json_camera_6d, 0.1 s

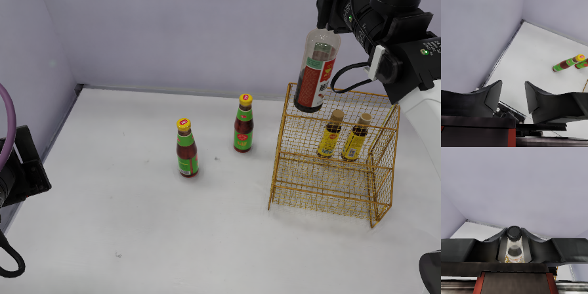R 196 -258 609, -14 -75 65, 99 -11 9, 30. L -329 43 558, -32 -32 89, 93 -28 23, 54. Camera 777, 0 -64 -77
{"right": {"position": [0.196, -0.258, 0.609], "rotation": [-0.009, -0.657, -0.754, 0.990, -0.114, 0.088], "gripper": 0.030}, "left": {"position": [-0.329, 0.043, 0.558], "rotation": [-0.173, -0.906, -0.387, 0.932, -0.277, 0.231], "gripper": 0.054}}

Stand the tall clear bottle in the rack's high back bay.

{"right": {"position": [0.199, -0.268, 0.621], "rotation": [-0.014, -0.658, -0.753, 0.987, -0.128, 0.094], "gripper": 0.000}, "left": {"position": [-0.329, 0.043, 0.558], "rotation": [-0.173, -0.906, -0.387, 0.933, -0.277, 0.232], "gripper": 0.054}}
